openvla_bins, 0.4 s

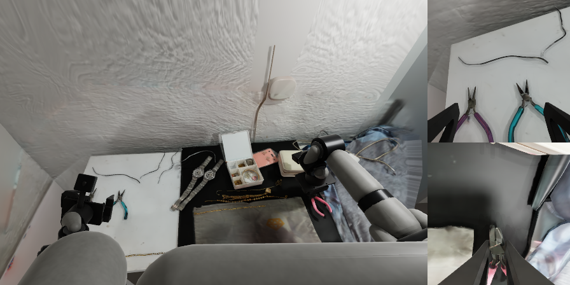R 331 170 726, 17 65 74, 95 -30 5, 15. L -359 163 651, -8 -26 96, 96 22 14, 85. Base. Camera 680, 0 -70 -72

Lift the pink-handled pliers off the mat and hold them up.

92 96 113 131 75 166 0 195 94 129 150 95 190 241 128 128 128
